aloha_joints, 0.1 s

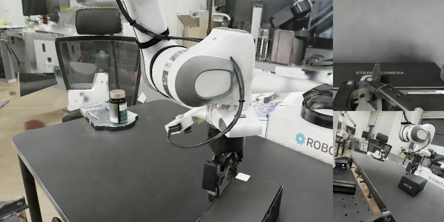R joints 4 24 -10 -133 10 158 61, 515 -62 51, 1 0 -100, 97 26 1, 88. Camera 50 -404 449, 62 70 -35, 75 -66 0
[0.077, 0.426, -0.171, -2.325, 0.181, 2.754, 1.070, 1.00]

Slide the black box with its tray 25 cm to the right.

[-0.049, 0.466, -0.161, -2.260, 0.184, 2.723, 0.935, 1.00]
